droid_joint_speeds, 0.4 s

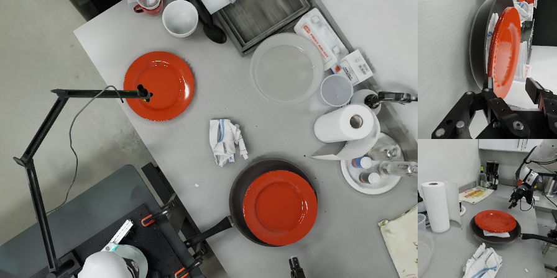R joints -43 64 -15 -85 62 89 -67, 455 -299 115, 36 84 -40, 18 36 92, 50. Camera 411 138 1473, 3 4 -100, 83 -56 0

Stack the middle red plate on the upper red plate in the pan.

[0.00, 0.01, 0.00, 0.00, 0.01, 0.00, 0.00, 0.00]
